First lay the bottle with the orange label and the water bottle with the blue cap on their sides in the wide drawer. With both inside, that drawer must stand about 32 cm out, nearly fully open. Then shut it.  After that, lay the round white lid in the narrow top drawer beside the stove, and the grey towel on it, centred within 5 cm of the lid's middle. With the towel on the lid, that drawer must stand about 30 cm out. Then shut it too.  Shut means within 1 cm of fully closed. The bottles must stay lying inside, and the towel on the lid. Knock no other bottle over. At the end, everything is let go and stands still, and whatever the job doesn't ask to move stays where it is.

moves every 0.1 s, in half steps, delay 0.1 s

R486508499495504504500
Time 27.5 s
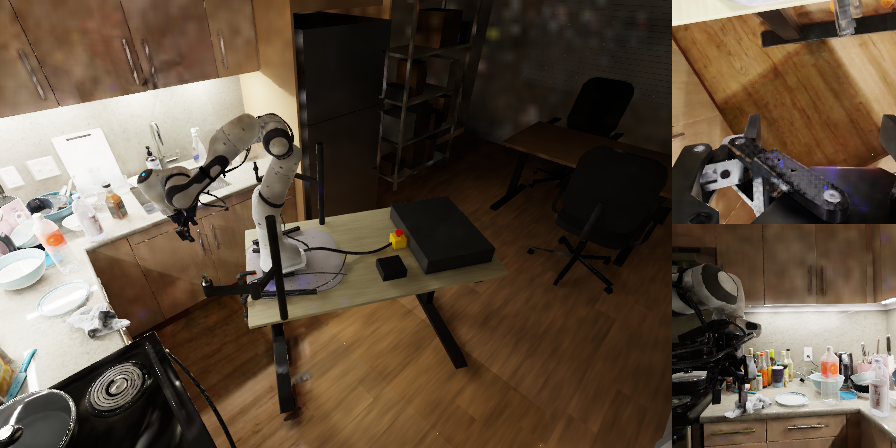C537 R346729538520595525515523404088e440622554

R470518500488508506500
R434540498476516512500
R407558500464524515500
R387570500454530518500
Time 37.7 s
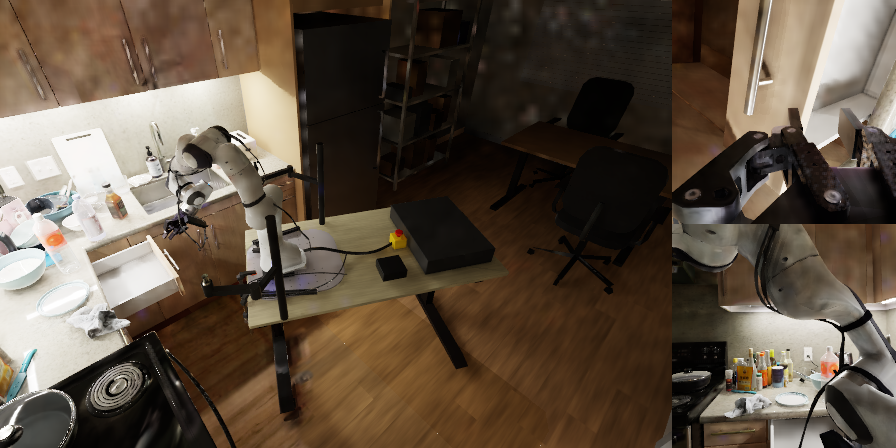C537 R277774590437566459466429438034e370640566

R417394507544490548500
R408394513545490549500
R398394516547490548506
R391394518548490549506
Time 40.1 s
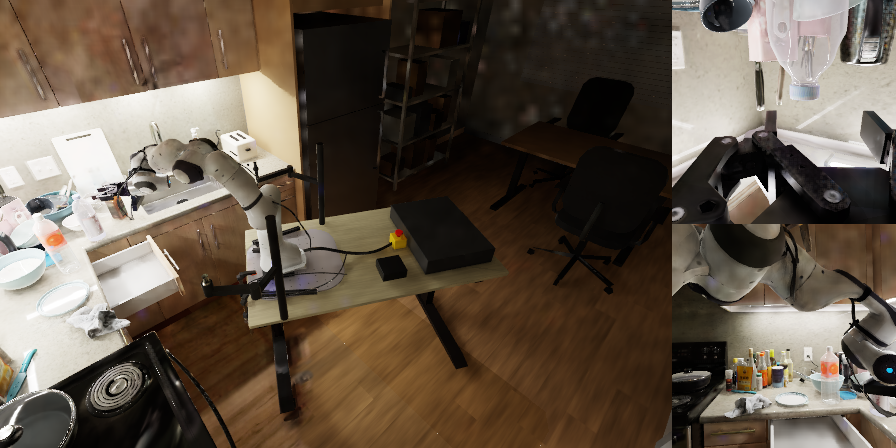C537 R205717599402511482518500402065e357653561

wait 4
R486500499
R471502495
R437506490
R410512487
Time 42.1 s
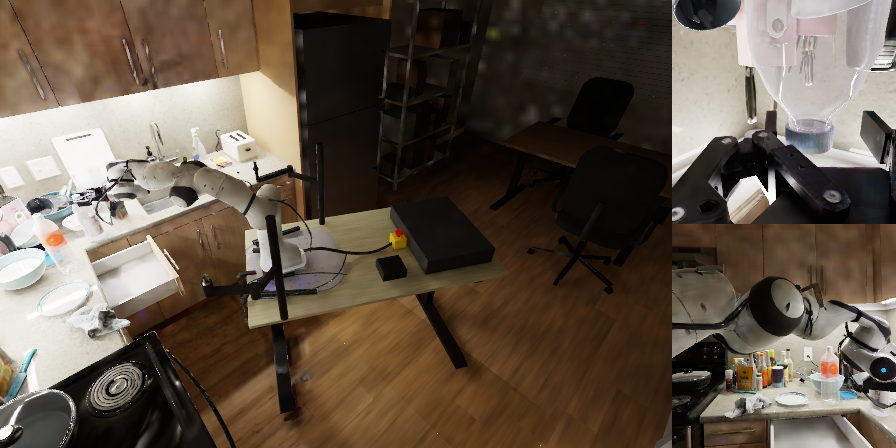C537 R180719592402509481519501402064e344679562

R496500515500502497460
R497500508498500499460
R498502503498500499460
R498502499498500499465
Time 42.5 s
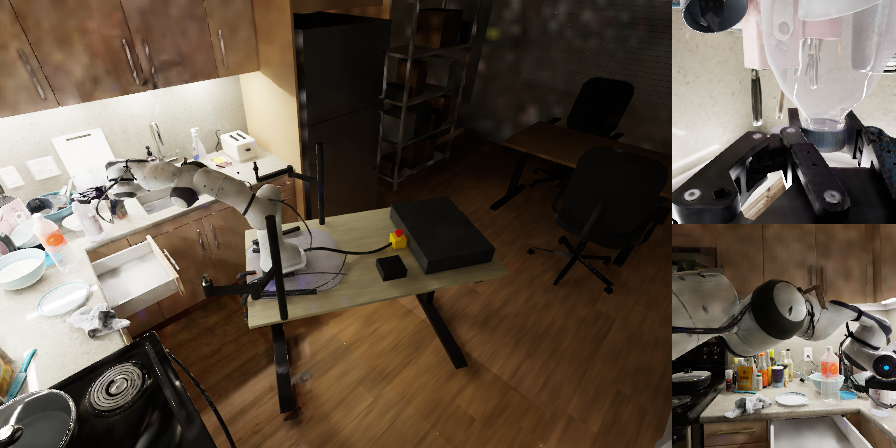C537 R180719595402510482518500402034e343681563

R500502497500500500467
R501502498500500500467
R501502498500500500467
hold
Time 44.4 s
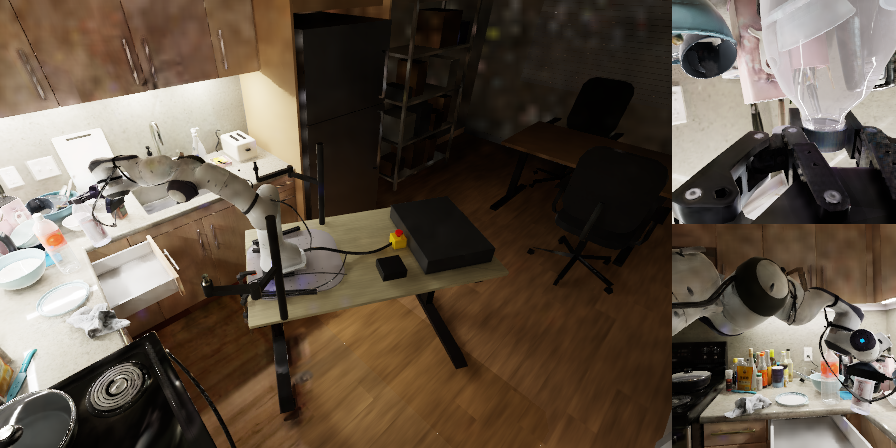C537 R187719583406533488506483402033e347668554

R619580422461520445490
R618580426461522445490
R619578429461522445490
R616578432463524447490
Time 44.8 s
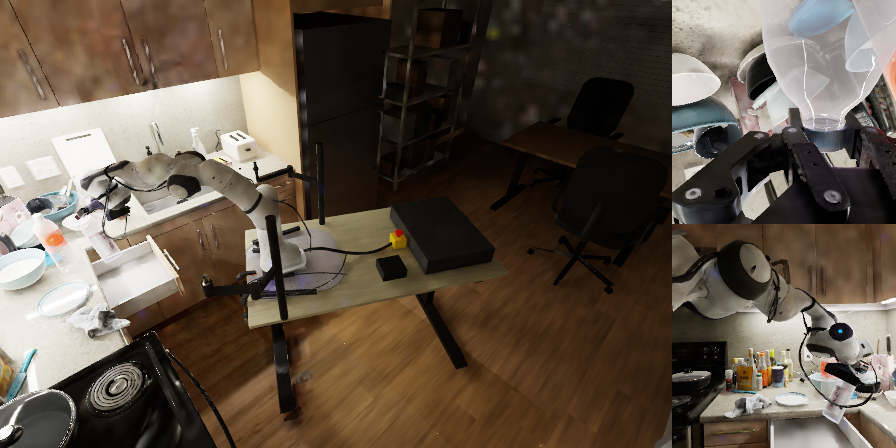C537 R200732569417555489491468406033e352660546

R609582442463526447490
R605588451463526447490
R593600463461526445490
R582606474462526444490
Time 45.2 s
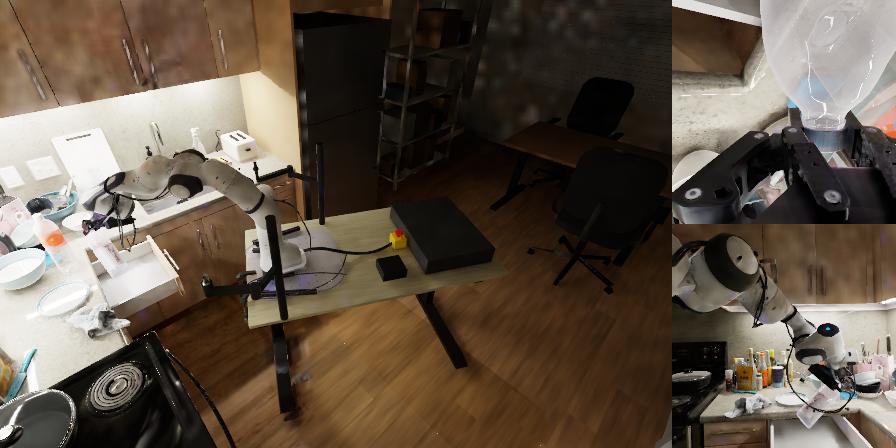C537 R211747557433573486472458414033e355656541

R567616488462526444490
R550624497465526443490
R532636507467526445490
R513642512468526446490
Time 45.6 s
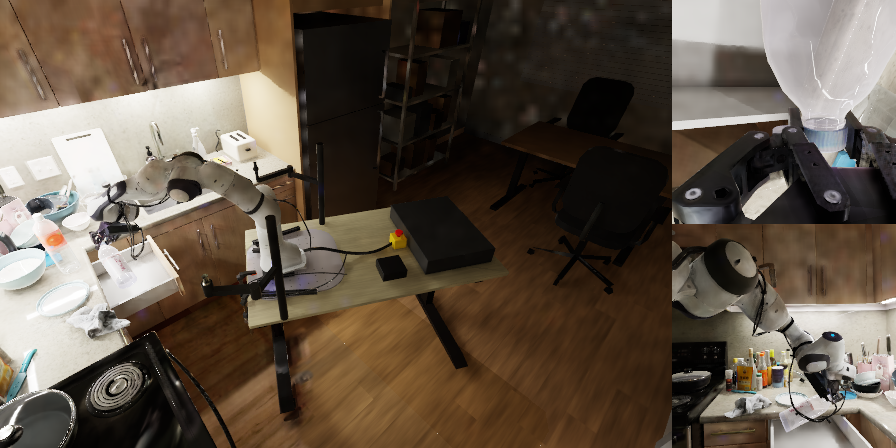C537 R222765552454585477452454425033e353660539

R498646516472526451490
R490646520474524455490
R484628515480518470490
R483610510487512480490
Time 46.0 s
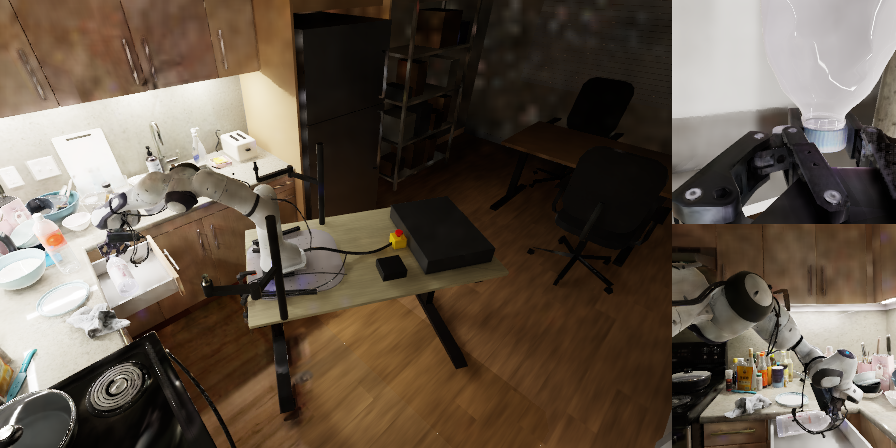C537 R225787552472591469435458437033e346674543

R482584504493508490490
R484564501495506494490
R486540499494506495490
R488524503495506496490
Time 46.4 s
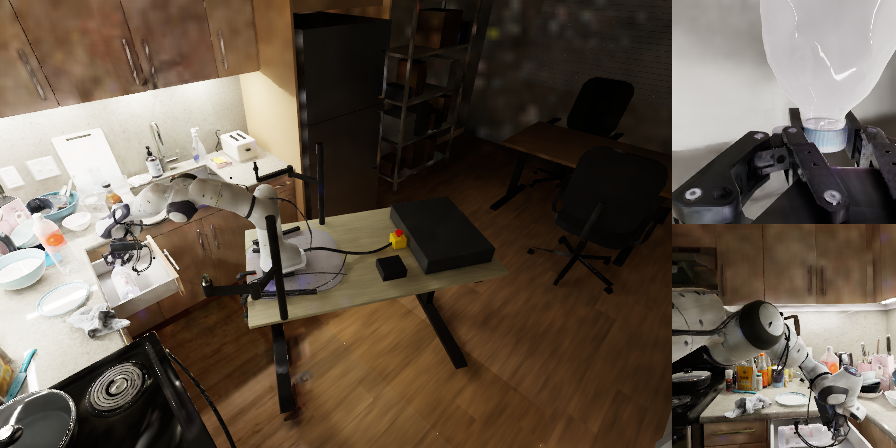C537 R224802553476591467431460439033e342687546

R488508506495506496490
R491500506497506498490
R494494505497506498523
R496494505495506496523
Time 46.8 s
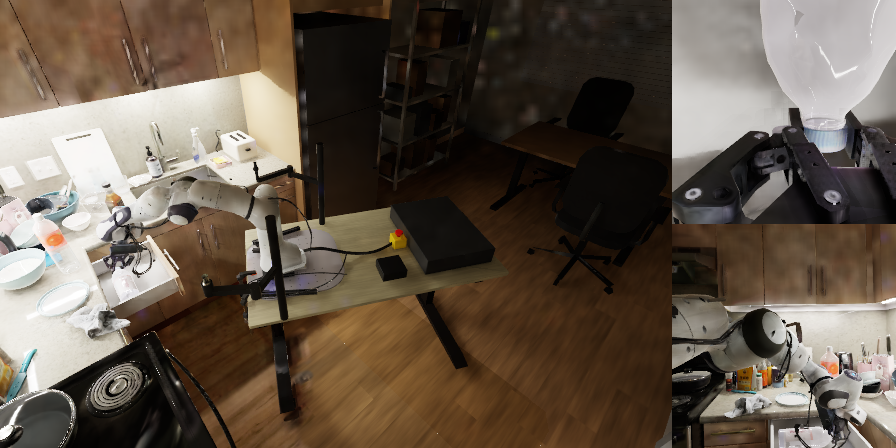C537 R223805553476591467431460440033e341691547

R496494505495506496523
R498494506495506496517
R499496504498504496508
hold
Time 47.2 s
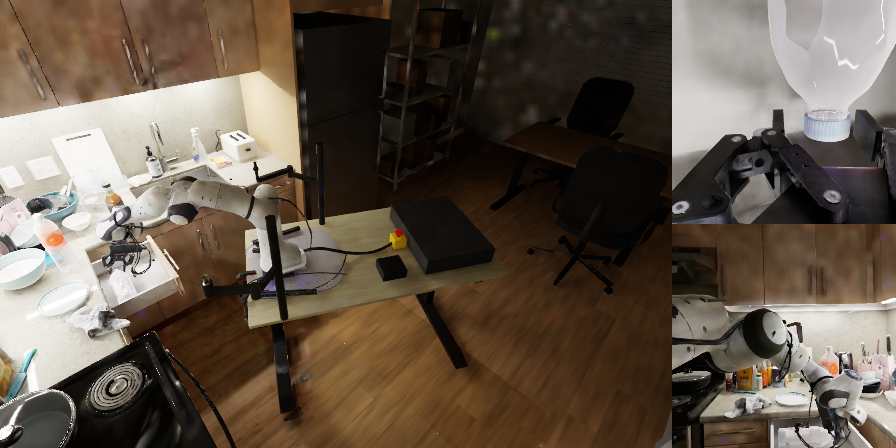C537 R223804553476591466430459441056e341691548

hold
hold
hold
R502502504
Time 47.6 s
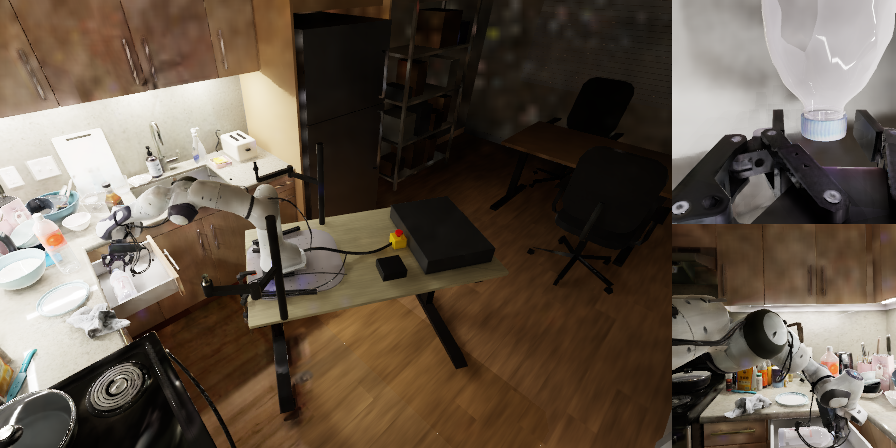C537 R223804553476591465429459442056e341691548

hold
hold
hold
hold
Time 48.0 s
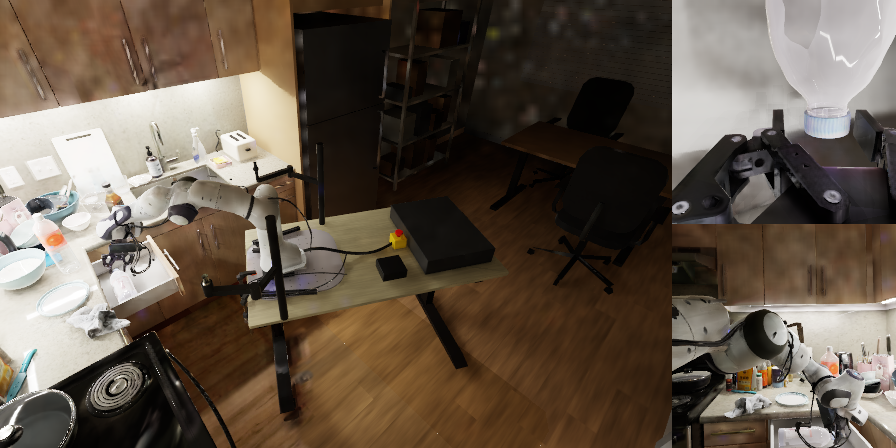C537 R223804554476591466429460442056e341691548

hold
hold
hold
hold
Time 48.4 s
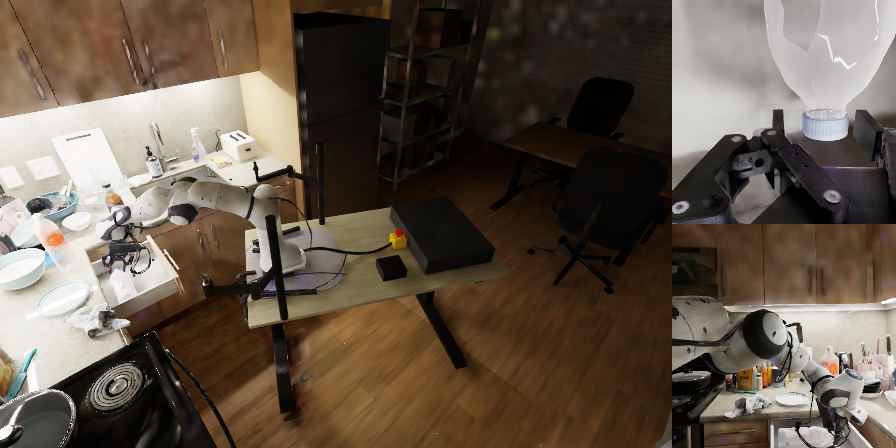C537 R223804553477591466429460442056e341691548

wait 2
R506478509
R511458516
R521412528499498504500
R533368535500496507500
R540338530506490519500
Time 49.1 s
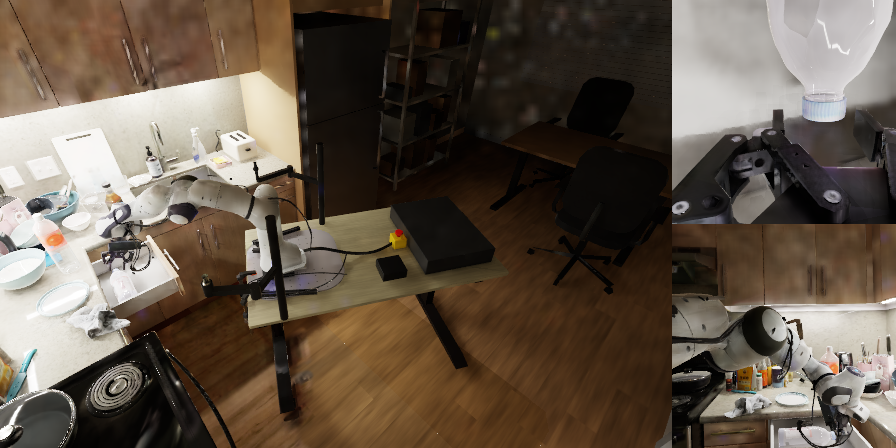C537 R222800557475591468429460441056e342688548

R543326520510482530500
R542346501515476539500
R542372481519474544500
R539394469519474547500
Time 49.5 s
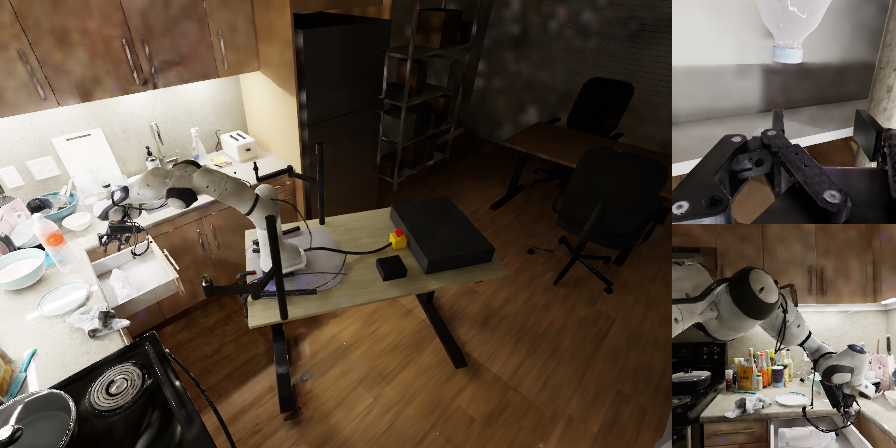C537 R221776563464589472440455434056e347670547

R537408468521474548500
R532410471523472550500
R528406476523472550500
R523402480523472550500
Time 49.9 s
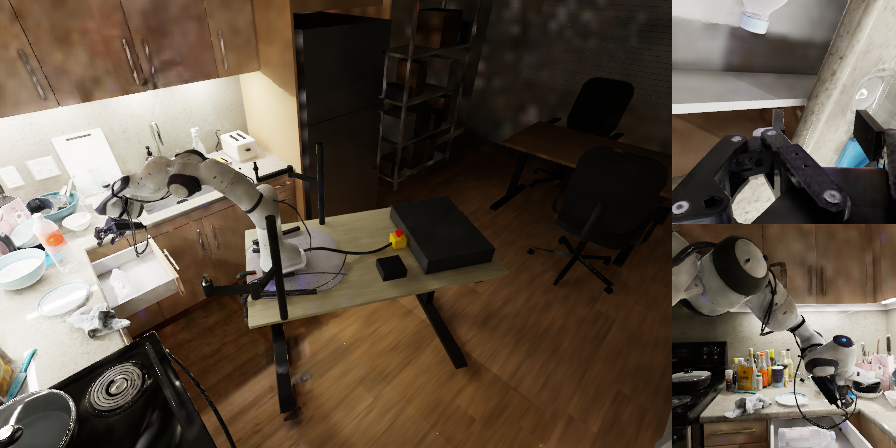C537 R221762559445580476461450422056e353657546

R519398482524474551500
R513396482526474552500
R509398482527474551500
R503400480528474549500
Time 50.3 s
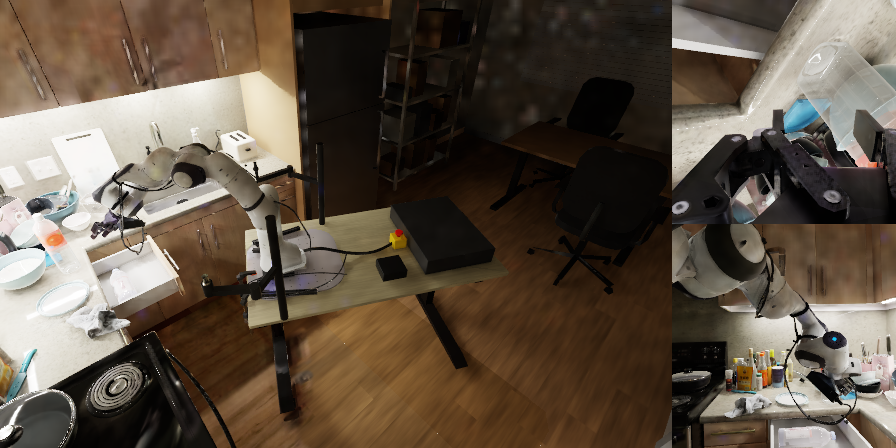C537 R219748557429566475485451414056e358650548

R500402477530476550500
R493402472530474550500
R487402470529474552500
R482400471527476551505
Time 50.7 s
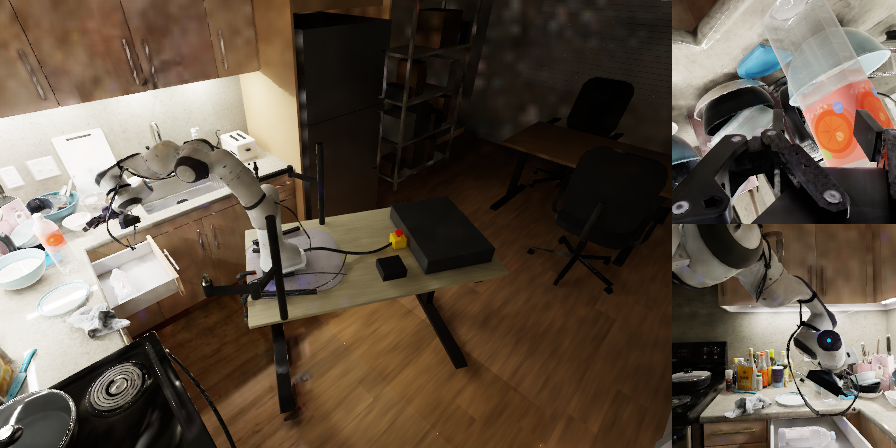C537 R215734553417549473508462408056e362646550

R476400475529476552505
R471402473529478552507
R465402471529478552500
R463412472527482548500
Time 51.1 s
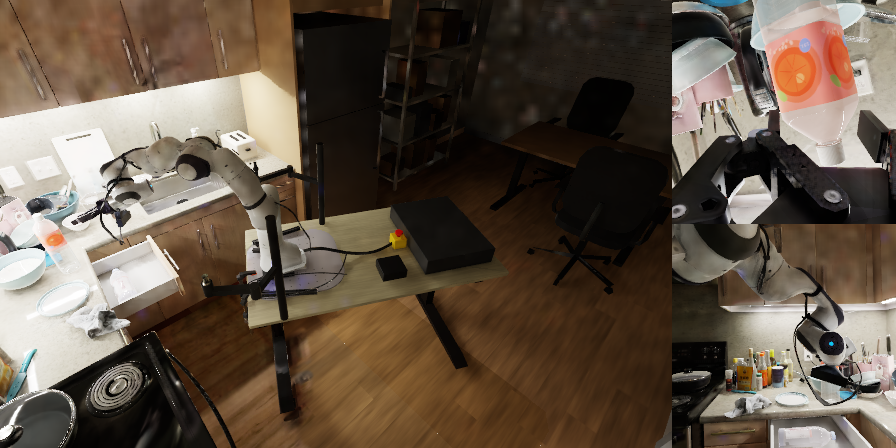C537 R210719549411530465529477407062e363644551

R463420472525484546500
R468442479521490536500
R474462485517494528500
R480484493512498517500
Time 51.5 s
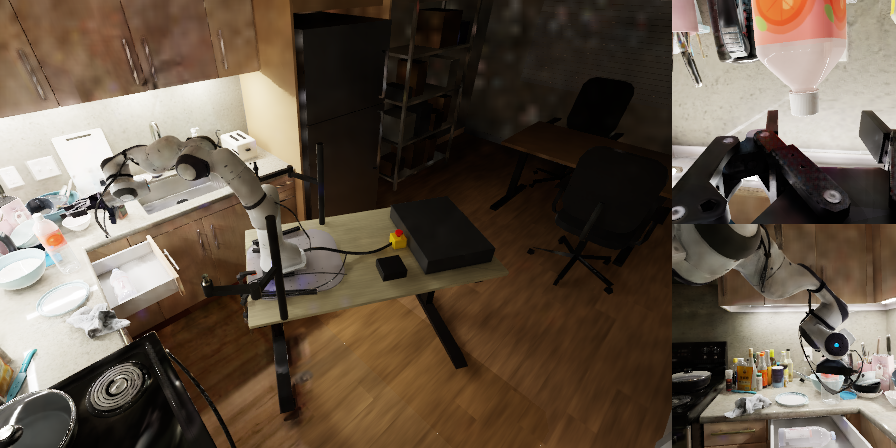C537 R205706545410514458541494409063e363645551

R487496498507502510500
R492502501505504506500
R494502501505504506500
R496502502504504505500
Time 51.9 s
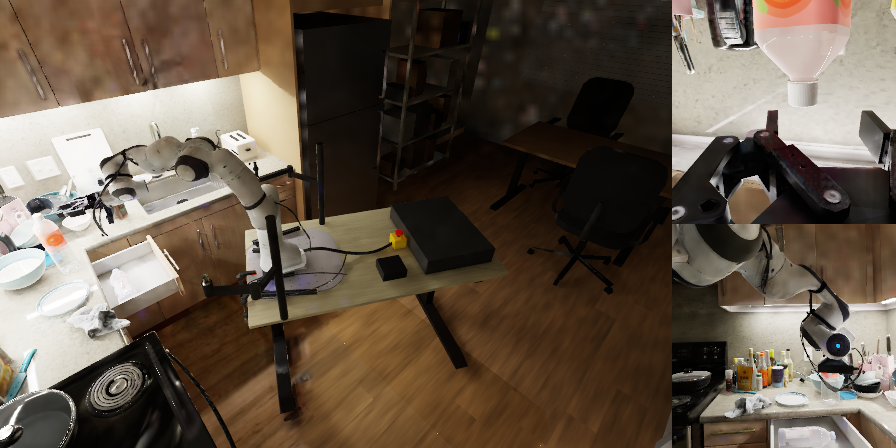C537 R203705544410512457543497410063e362645551

R497502500504504505500
R497504500
hold
hold
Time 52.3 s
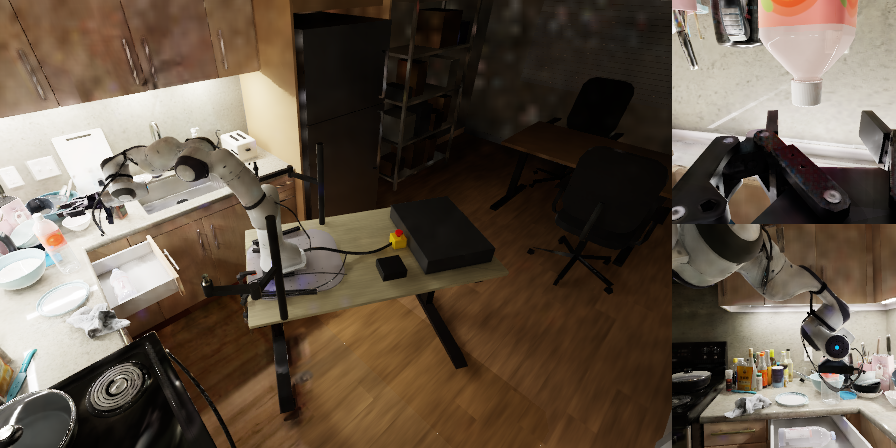C537 R203705545410511459541499409063e362646551

hold
hold
hold
hold
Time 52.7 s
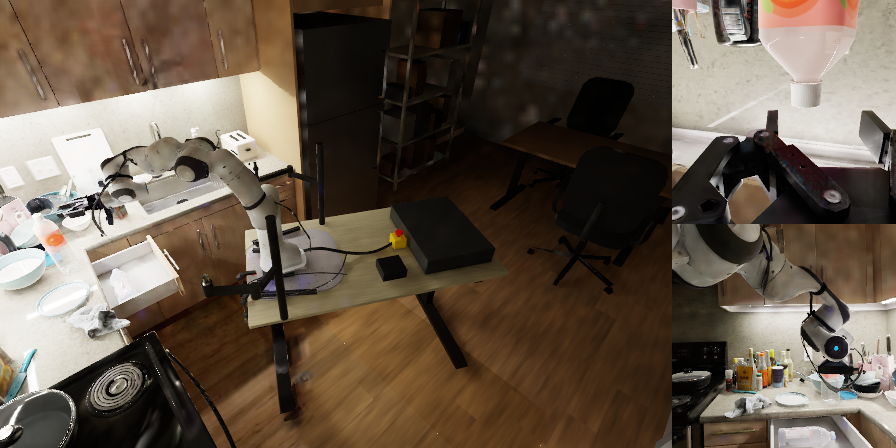C537 R203705544409510459541500409063e362646551

hold
R488502493
R476504489
R448508479
R426514469
R413516466
R408518466
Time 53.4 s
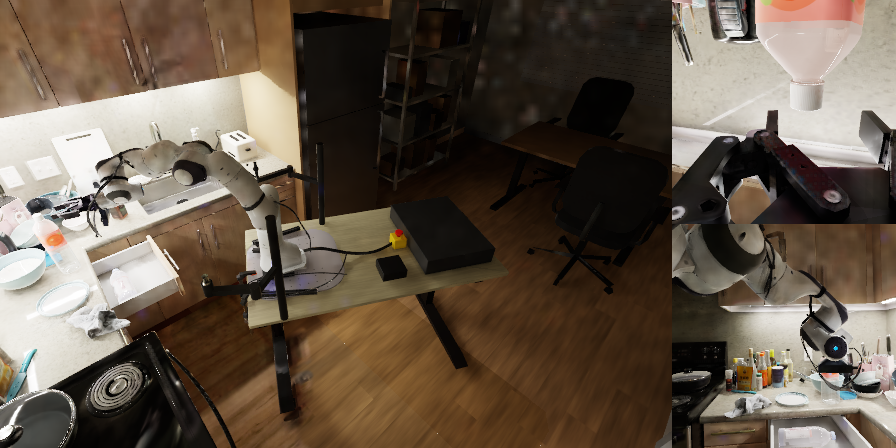C537 R197705541409509458542502409063e358650550

R416518472
R426516479
R444512488
R456508495
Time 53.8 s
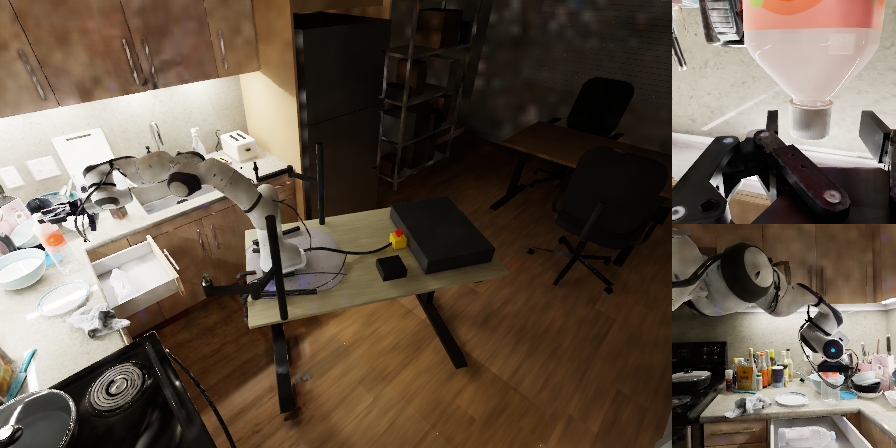C537 R187707536409509459541501409063e351661548

R470504500
R480502503
R488502503
R492502504
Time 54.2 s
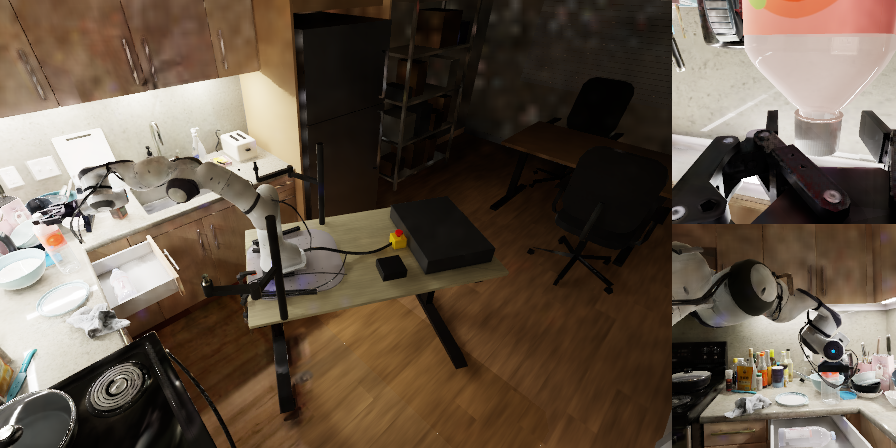C537 R183707535409508459541501409063e348666547

R496504505502500494460
R496502505501500496460
R498502503500500497460
R499502502500500497460
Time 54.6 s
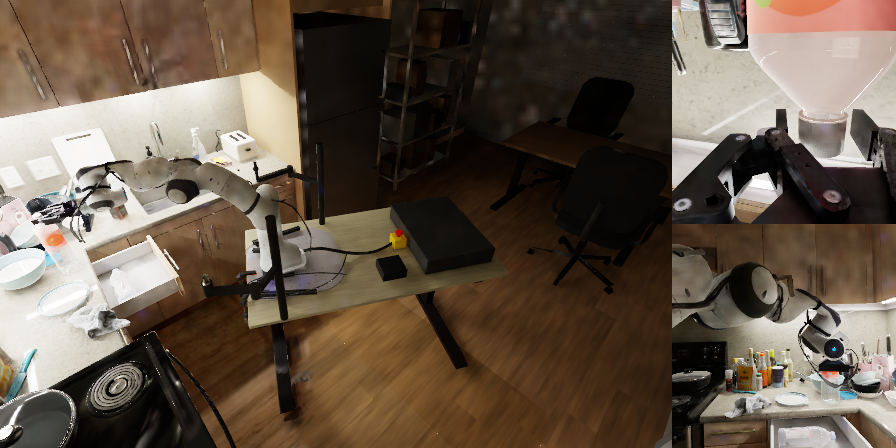C537 R182707535409510459541500409047e348667547

R499504502500500500460
R500502500500500500467
R502502501500500500467
R502502501500500500467
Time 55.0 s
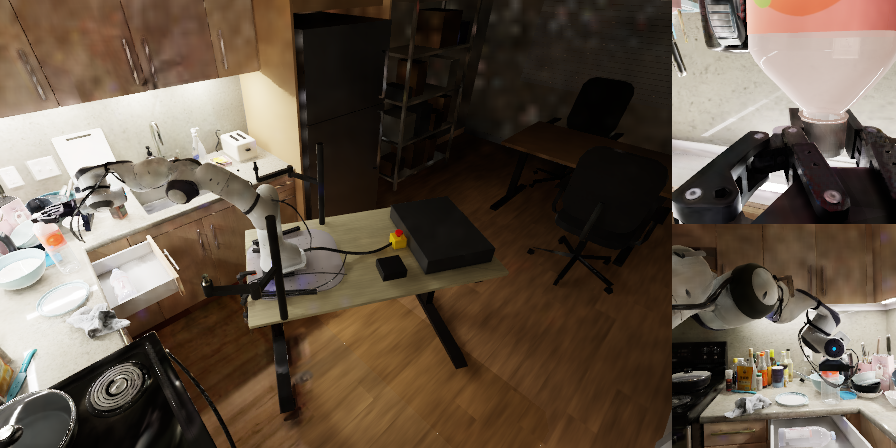C537 R182707535409511459541500409033e348667547

R511488508498504493490
R521476518496508485490
R543468535492516471490
R567460548489522459490
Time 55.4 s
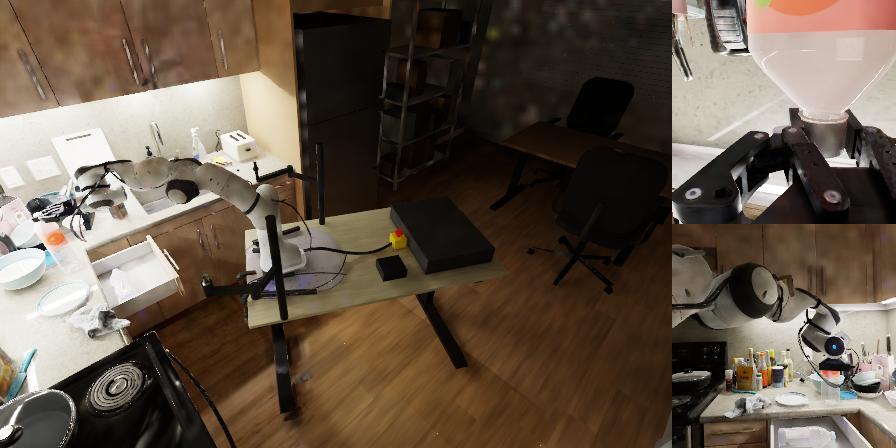C537 R182707538409514461539497408033e348666547

R589486555485526451490
R605516557483528447490
R615552557481528446490
R618578556481526443490
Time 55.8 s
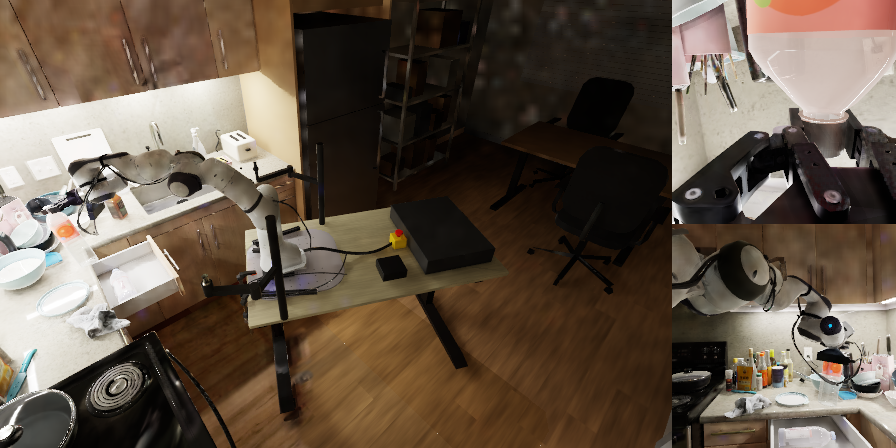C537 R189706547409533473523484404033e353658546

R621588556481526443490
R621588556481526443490
R622584554481528443490
R623582553478528443490
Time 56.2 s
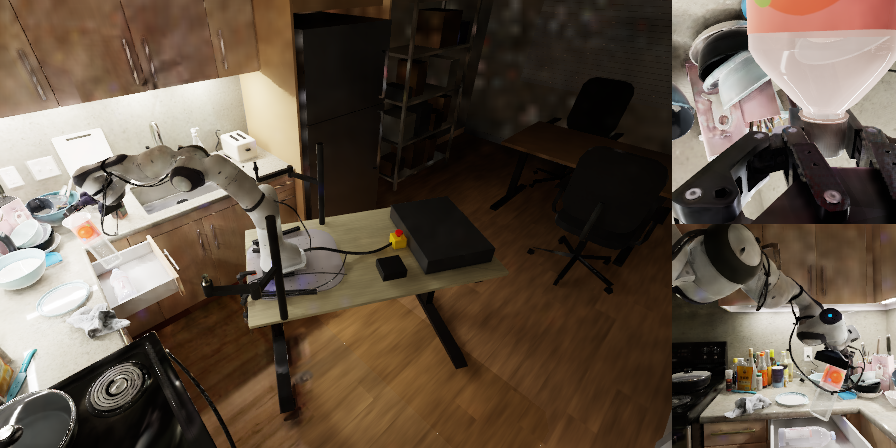C537 R201719558418555483502473404033e357652545

R622586544476528442490
R620592543476528442490
R614602541476528442490
R609612538476528442490
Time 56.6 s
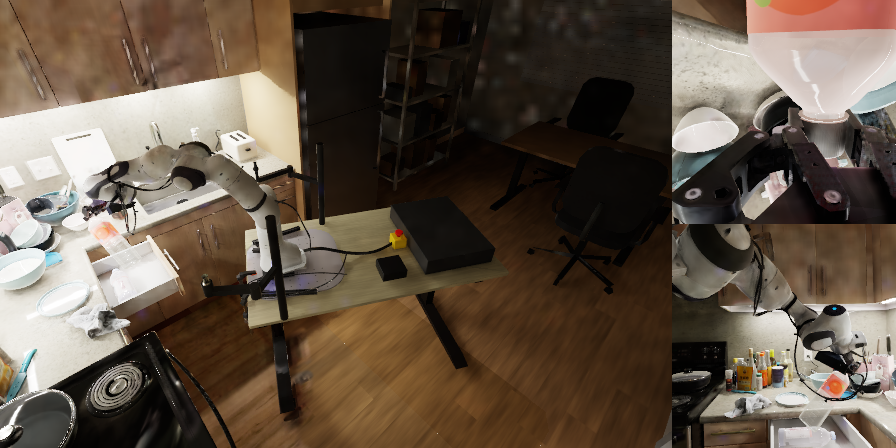C537 R213732568434574490478468408033e360649543

R597624534476528442490
R584636531476530442490
R569652525479530442490
R554660521481530443490
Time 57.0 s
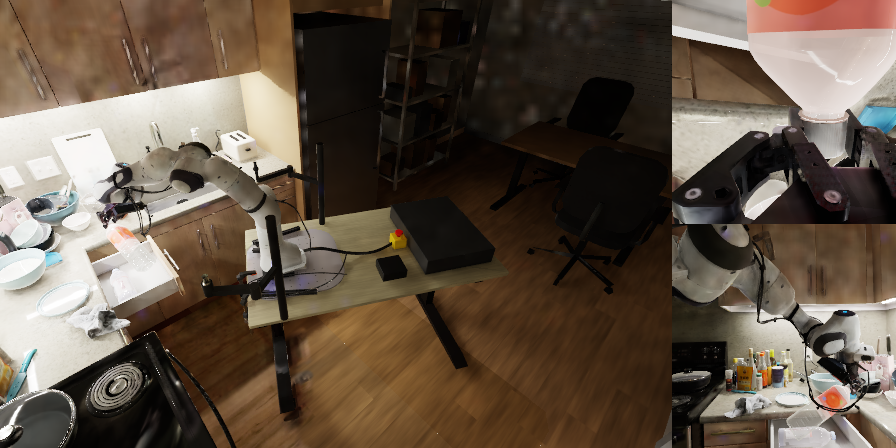C537 R226749574455589490455468416033e358652543

R538666516481530443490
R530670517481530443490
R521666518483526450490
R517662518484522455490
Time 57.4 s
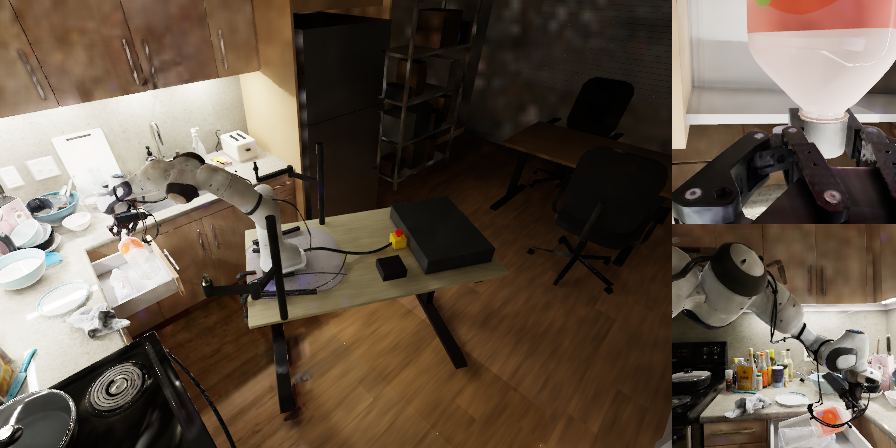C537 R233773577480597487435477427033e350665545

R512638511486516469490
R506616505487510480490
R506588499488504489490
R505566494490502493490
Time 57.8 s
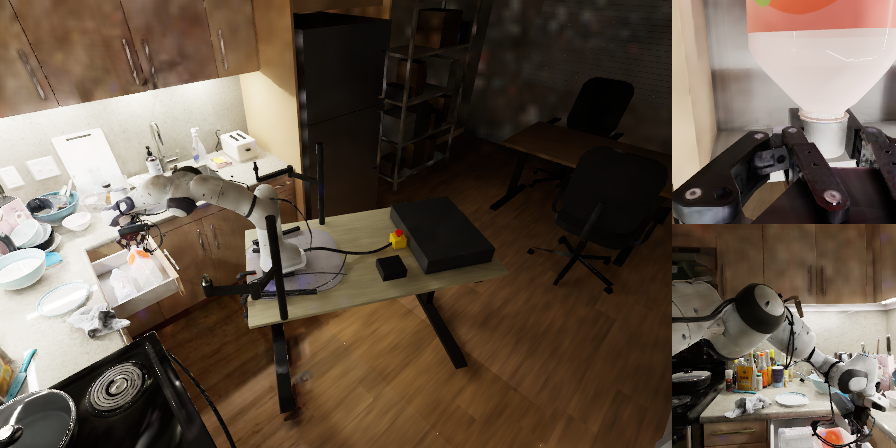C537 R235795581493599486426486434033e343682550

R504542491491502496490
R503526490490502497490
R503512490490502497490
R503504490491500498490
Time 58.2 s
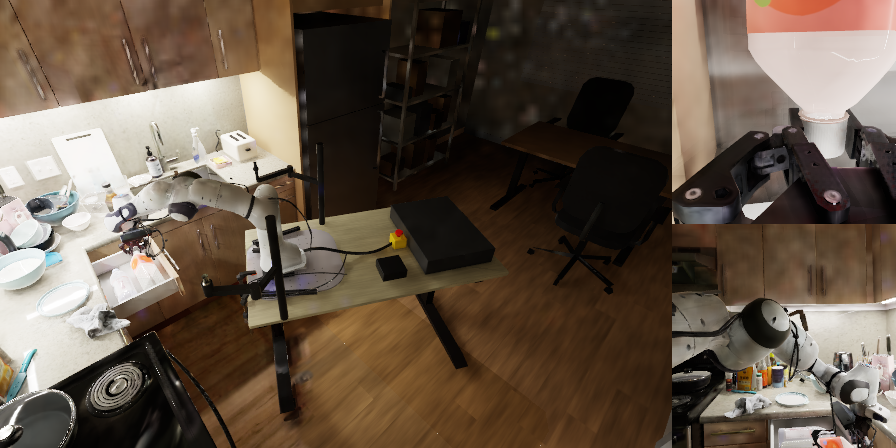C537 R236803581495599486426487434033e341688551

R504502491491500498523
R506500489491502498523
R507500490491502498523
R507500490490502497517
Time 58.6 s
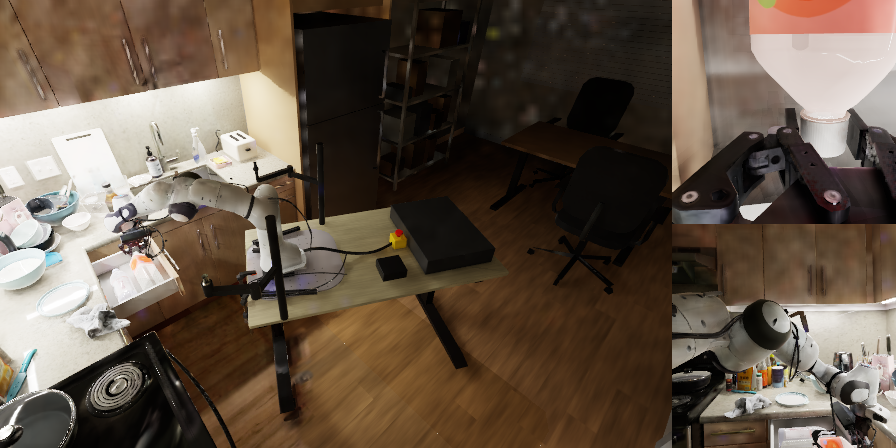C537 R235803581495599486426487434043e341689552

R508500493491500498508
R506498495494500498500
R505496496
R505494494
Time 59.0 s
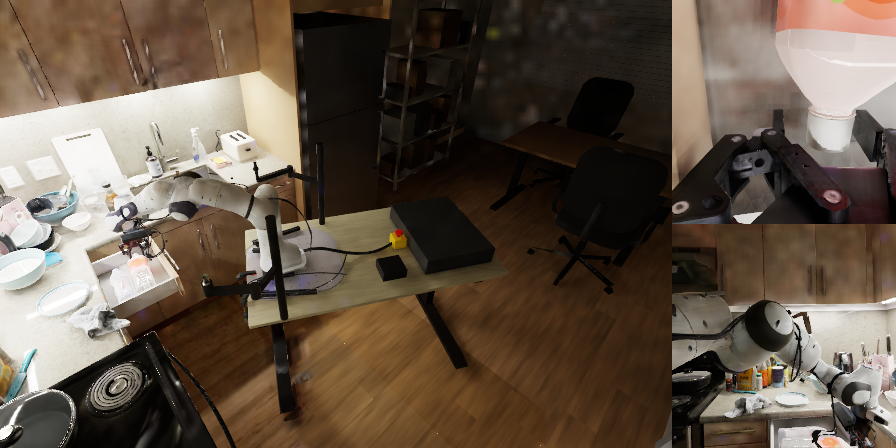C537 R236804581495598483425485435056e341689553

R504494495
R504496495
R504496498
R503496500
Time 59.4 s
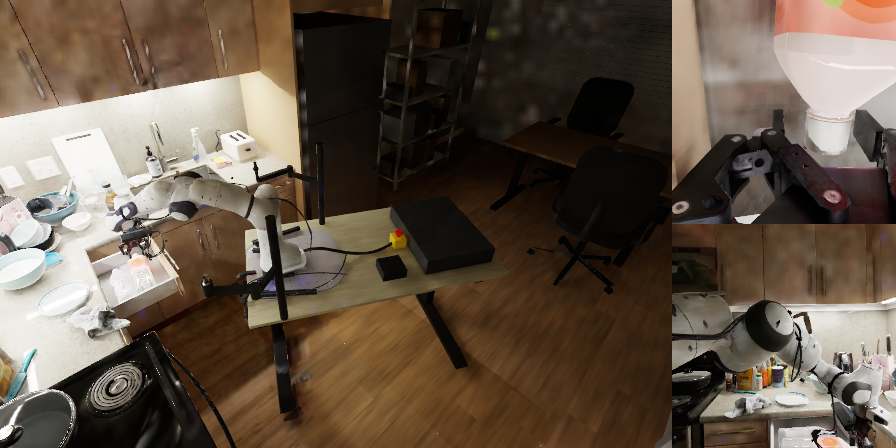C537 R236804580495598482425485435056e341689553

R503496500
R504498501
R504498501
R504500501
R504502501
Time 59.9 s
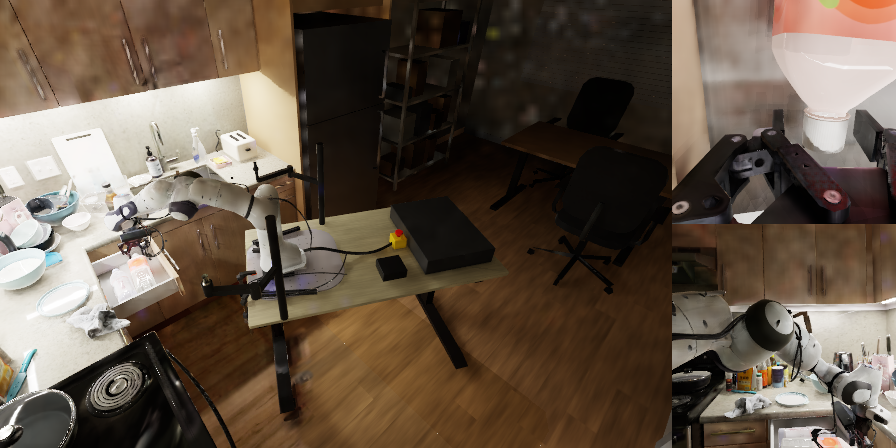C537 R236803580495598482426485435056e341689553

R504502501
R504500501
hold
hold
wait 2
